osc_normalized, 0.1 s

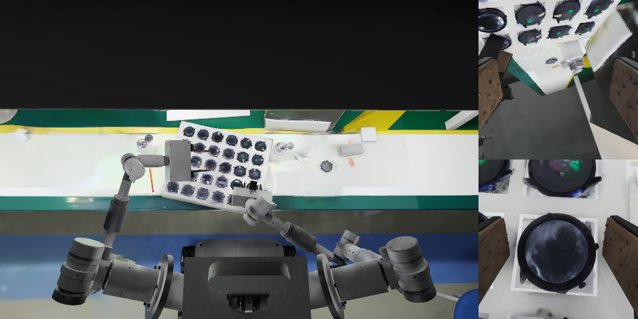R 339 -46 70, 57 -7 -82, -13 -99 -1, 57. L 411 136 195, 19 -82 -54, 95 1 31, 64. Camera 13 31 1369, 32 -2 -95, 0 -100 2

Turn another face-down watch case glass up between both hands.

[0.004, 0.002, 0.041, -0.001, 0.002, 0.015, -0.44, 0.000, 0.000, 0.000, 0.000, 0.000, 0.000, -0.63]
